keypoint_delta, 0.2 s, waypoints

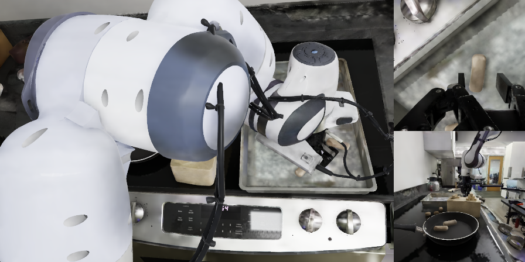R 113 832 493, 0 100 0, -72 0 70, 46. Camera 872, -14 80 59, 99 17 0

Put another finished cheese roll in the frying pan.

R499500498504500497498501504
